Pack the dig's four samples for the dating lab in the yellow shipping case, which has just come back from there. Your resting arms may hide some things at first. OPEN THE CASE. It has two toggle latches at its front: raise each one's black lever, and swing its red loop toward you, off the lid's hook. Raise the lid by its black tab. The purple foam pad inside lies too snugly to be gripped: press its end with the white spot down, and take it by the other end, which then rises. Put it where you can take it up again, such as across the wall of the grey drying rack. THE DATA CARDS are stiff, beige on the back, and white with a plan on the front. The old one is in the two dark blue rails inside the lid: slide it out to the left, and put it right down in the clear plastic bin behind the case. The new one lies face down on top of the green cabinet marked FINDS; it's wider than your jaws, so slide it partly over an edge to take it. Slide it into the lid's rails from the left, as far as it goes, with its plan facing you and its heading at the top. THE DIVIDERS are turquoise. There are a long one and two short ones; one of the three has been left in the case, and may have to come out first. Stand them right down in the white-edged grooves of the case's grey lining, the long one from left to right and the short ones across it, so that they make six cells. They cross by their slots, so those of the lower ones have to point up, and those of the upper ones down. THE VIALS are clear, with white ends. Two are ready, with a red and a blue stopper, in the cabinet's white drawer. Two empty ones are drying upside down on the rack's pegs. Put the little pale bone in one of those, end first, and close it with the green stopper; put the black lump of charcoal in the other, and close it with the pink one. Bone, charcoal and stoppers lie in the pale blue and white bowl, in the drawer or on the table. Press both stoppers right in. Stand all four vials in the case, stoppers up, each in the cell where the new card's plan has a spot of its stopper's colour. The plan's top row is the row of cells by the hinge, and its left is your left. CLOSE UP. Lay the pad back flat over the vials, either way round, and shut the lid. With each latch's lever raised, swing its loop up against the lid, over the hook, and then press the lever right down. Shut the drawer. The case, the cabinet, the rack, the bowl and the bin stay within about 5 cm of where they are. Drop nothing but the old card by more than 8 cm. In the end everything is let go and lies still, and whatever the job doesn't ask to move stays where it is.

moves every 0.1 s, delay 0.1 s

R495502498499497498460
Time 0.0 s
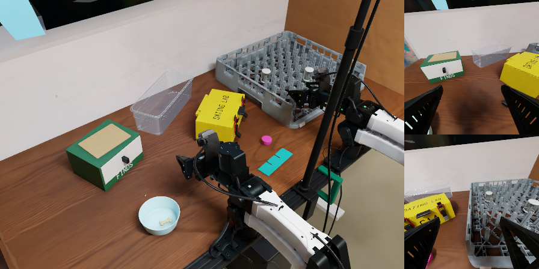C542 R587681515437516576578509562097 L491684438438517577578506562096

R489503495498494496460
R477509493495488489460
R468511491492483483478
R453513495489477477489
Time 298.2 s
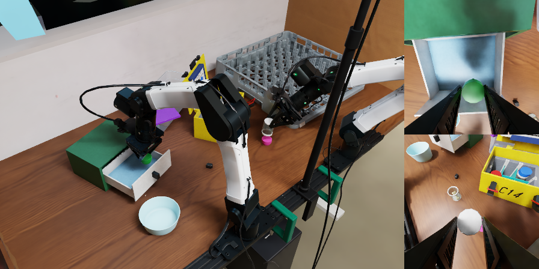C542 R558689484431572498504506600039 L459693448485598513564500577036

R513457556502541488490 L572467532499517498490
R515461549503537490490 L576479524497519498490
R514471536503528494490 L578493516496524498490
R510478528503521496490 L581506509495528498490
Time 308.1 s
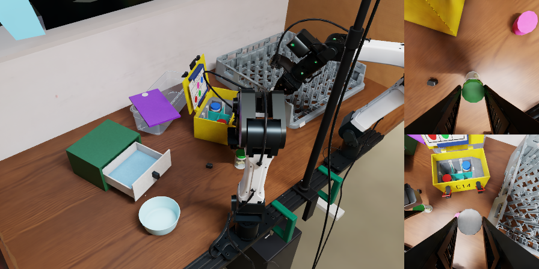C542 R564675501449581528549500587039 L533708459500598522600501497036

L502436526506498492490
L503422540507498488490
L495425558509506493490
L489438569509514501490
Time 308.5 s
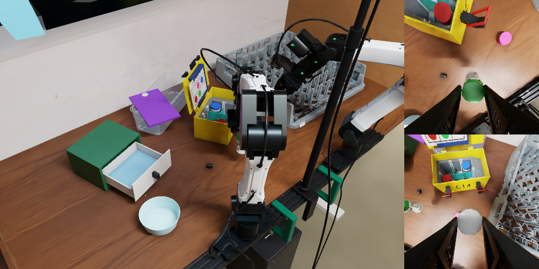C542 R564675501449581528549500587039 L533685467504596527600496498036

L482458575506521506490
L477468578505523508490
L473493580504521505490
L473514579503518502490
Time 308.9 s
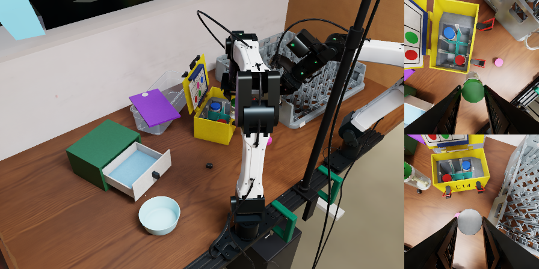C542 R564675501449581528549500587039 L527673492503595531598504479036

L480536559500513500490
L488546541499509498490
L495538523501506497490
L497529513501503496490
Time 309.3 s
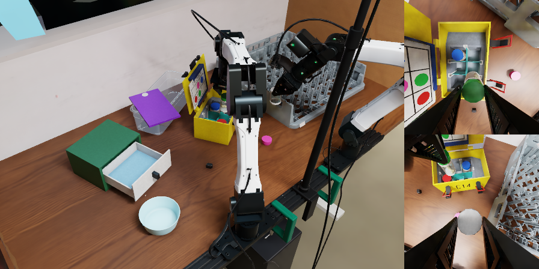C542 R564675501449581528549500587039 L522684508504595531595507469036

L498522503499502496490
L498517500498501496490
L498511502499501497490
L497510502499500497490
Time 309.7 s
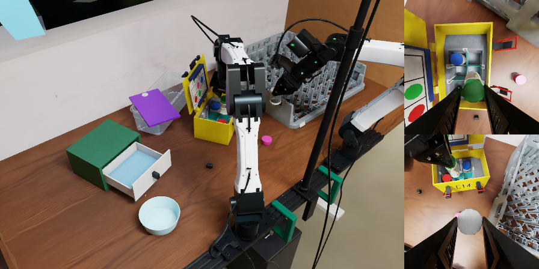C542 R564675501449581528549500587039 L522688508505595531594506468036

L497509502499500497490
L497509502499500497490
L498509501499500497490
L499509501
